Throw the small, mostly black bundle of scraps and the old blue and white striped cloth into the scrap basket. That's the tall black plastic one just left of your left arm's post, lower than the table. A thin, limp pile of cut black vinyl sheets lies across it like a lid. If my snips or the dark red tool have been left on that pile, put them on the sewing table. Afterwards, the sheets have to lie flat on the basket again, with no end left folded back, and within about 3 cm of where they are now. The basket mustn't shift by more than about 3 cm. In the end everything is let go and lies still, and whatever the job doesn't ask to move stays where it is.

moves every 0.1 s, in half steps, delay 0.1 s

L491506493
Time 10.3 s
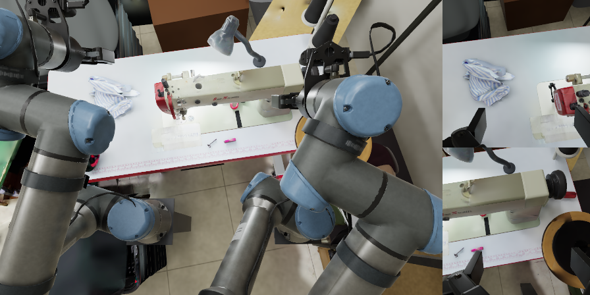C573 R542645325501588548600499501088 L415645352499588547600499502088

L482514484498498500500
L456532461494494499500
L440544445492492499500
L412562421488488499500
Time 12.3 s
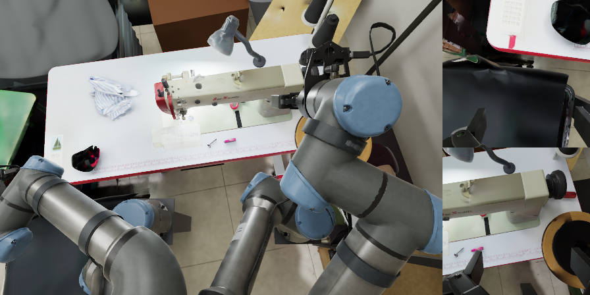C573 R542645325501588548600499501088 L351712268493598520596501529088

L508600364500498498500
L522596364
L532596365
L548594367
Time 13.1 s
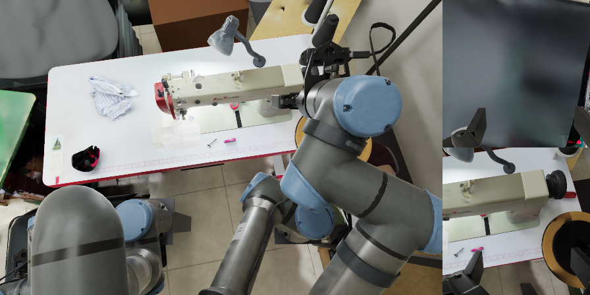C573 R542645325501588548600499501088 L363746219493598519595501531088

L587610411506514533500
L594616434509522547500
L597616449508522551500
L586604468507522545500
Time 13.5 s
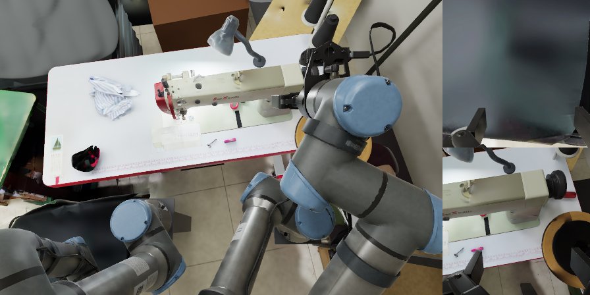C573 R542645325501588548600499501088 L379766204475594524595520523088

L573588474506518539500
L546558483503512525500
L532540488502506516500
L511516495501502506500
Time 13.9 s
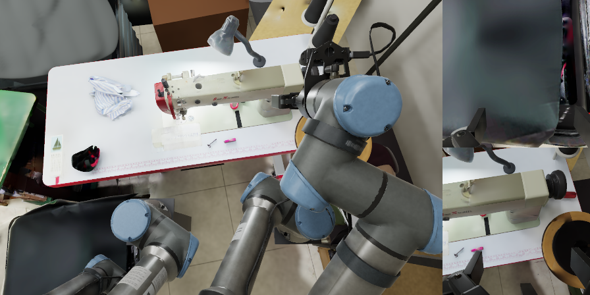C573 R542645325501588548600499501088 L391780199457585531590540514088

L504508496
hold
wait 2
L494514503
L487526509
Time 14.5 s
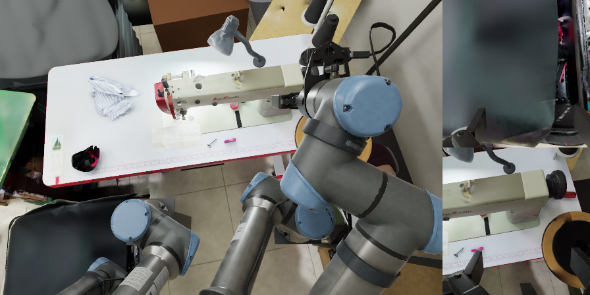C573 R542645325501588548600499501088 L392782199456584531590542514088

L478542514
L474548515
L474548517
L478542516
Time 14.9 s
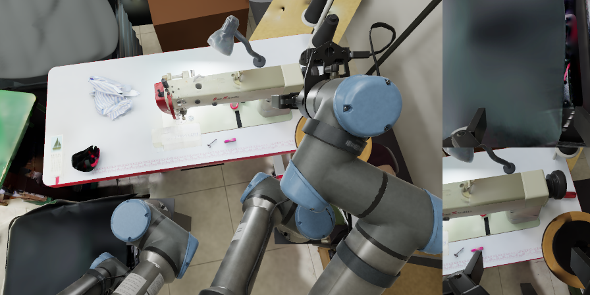C573 R542645325501588548600499501088 L388789201456584531590542514088

L482534514
L483530510
L485522508
L485516506
